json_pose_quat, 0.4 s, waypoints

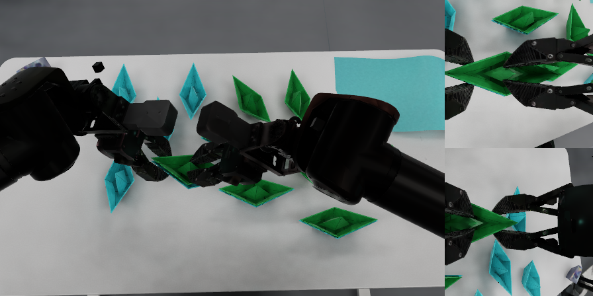R 432 62 150, 15 66 -74, 98 -21 1, 17. L 443 120 127, -6 -39 -92, -98 19 -1, 24. Camera 152 1 857, 42 1 -91, 1 -100 0
{"right": {"position": [0.432, 0.062, 0.150], "rotation": [0.224, -0.723, -0.587, -0.286], "gripper": 0.017}, "left": {"position": [0.443, 0.120, 0.127], "rotation": [0.154, 0.623, -0.755, 0.134], "gripper": 0.024}}

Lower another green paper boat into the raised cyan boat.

{"right": {"position": [0.430, 0.061, 0.143], "rotation": [0.225, -0.723, -0.588, -0.283], "gripper": 0.057}, "left": {"position": [0.443, 0.121, 0.127], "rotation": [0.154, 0.622, -0.756, 0.134], "gripper": 0.020}}
